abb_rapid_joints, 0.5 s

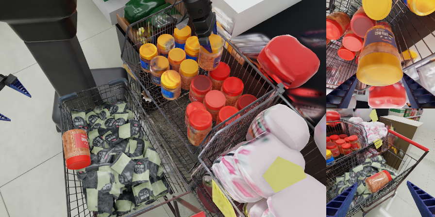R joints -22 -80 51 -136 -18 6 -65, 314 -52 352, 44 83 -34, 90 -41 17, 103. L joints 79 57 50 -121 -114 -47 31, 58 637 303, 16 35 -92, -92 38 -1, 86. Camera 781 389 1142, -47 3 -88, 8 100 -1
T_ROB_R: MoveAbsJ [-22.5,-79.5,51.1,-136.4,-17.8,6.0,-64.6], vmax, fine, tool0;
T_ROB_R: g_MoveTo 103.3;
T_ROB_L: MoveAbsJ [79.5,57.0,49.9,-120.6,-114.5,-47.0,31.4], vmax, fine, tool0;
T_ROB_L: g_MoveTo 86.3;

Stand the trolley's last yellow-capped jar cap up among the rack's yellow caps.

T_ROB_R: g_MoveTo 103.4;
T_ROB_L: MoveAbsJ [79.4,50.4,45.0,-119.6,-118.2,-46.9,30.3], vmax, fine, tool0;
T_ROB_L: g_MoveTo 44.9;
